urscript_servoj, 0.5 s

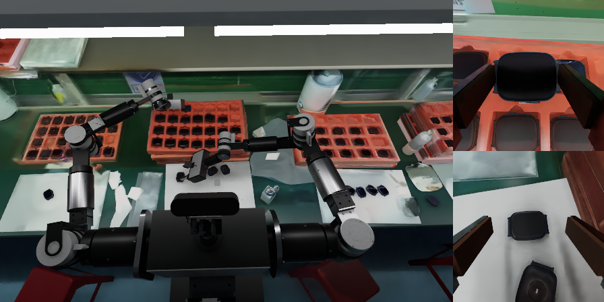R joints -6 101 -16 -72 88 31 3, 404 150 69, 7 69 -72, 99 -13 -2, 64. L joints -8 81 8 -64 113 -65 117, 744 206 181, 63 -2 -78, 1 -100 3, 52. Camera -146 -42 1271, 49 -2 -87, -3 -100 1
servoj([-0.1075, 1.7714, -0.2726, -1.2529, 1.5372, 0.5409, 0.0485]) # right
rq_move(33) # right
servoj([-0.1368, 1.4058, 0.1360, -1.1088, 1.9750, -1.1325, 2.0428]) # left
rq_move(77) # left

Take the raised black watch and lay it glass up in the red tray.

servoj([-0.1524, 1.7861, -0.2542, -1.2156, 1.5095, 0.5603, 0.0020]) # right
servoj([-0.1142, 1.4096, 0.1583, -1.0608, 1.9918, -1.0867, 2.1027]) # left
rq_move(113) # left
